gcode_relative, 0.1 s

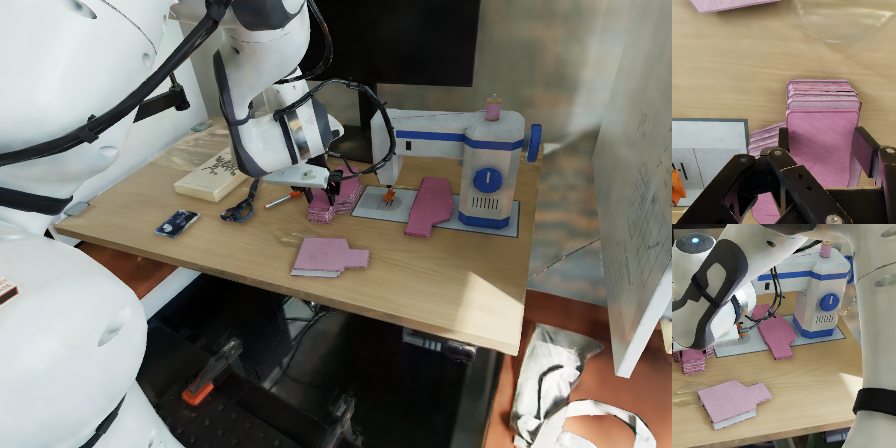R 646 232 49, 24 5 -97, -24 97 -1, 53. Camera -14 -303 610, 64 48 -60, 53 -84 -11

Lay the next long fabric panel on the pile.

G91 G1 X0.0 Y0.0 Z0.0 A0.0 B0.0 C0.0 S35.2
